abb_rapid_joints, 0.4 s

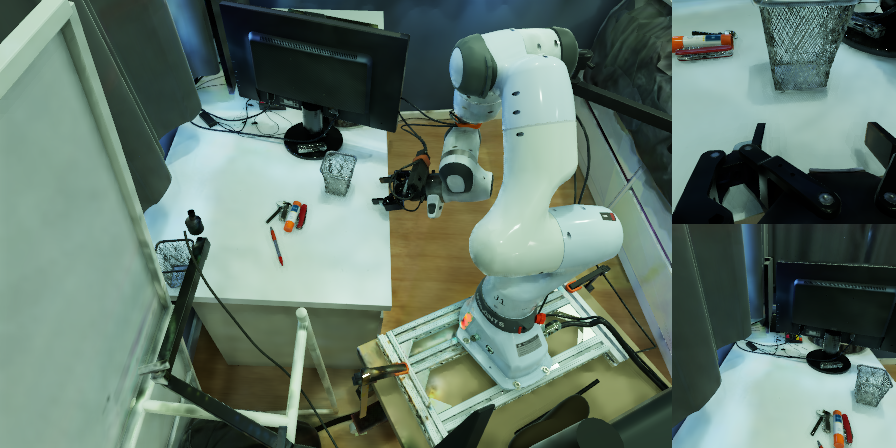R joints -15 45 -4 -130 113 112 7, 519 23 24, 61 69 -39, 74 -67 -1, 88. Camera -237 499 1038, 54 -25 -80, -41 -91 0
MoveAbsJ [-15.1,45.4,-3.8,-130.3,112.5,111.8,6.7], vmax, fine, tool0;
g_MoveTo 88.2;

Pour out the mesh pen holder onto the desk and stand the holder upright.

MoveAbsJ [-15.8,44.0,-3.9,-132.0,111.8,109.9,5.8], vmax, fine, tool0;
